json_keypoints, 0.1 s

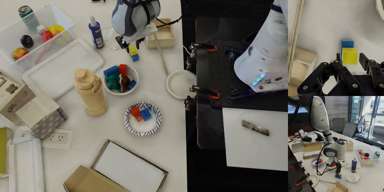R 467 -175 57, -4 6 -100, 86 51 0, 46. Camera 364 511 921, 3 -46 -89, -100 -8 0
{"arm": {"points": [471.7, -182.3, 177.0, 439.0, -191.9, 57.3, 495.8, -158.5, 57.2]}}

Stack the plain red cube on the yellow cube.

{"arm": {"points": [471.5, -179.7, 201.0, 438.1, -188.9, 81.7, 494.0, -156.1, 81.1]}}
